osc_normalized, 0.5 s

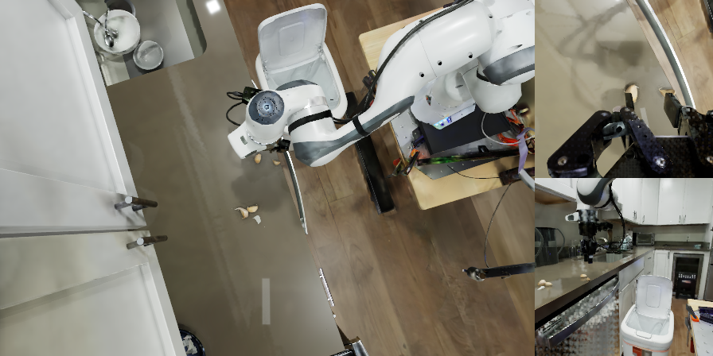R 610 11 85, 3 1 -100, -86 51 -2, 41. Camera 668 222 1149, -4 -11 -99, -95 30 0

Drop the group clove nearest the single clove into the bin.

[0.069, 0.061, -0.007, 0.003, 0.004, 0.001, 0.07]
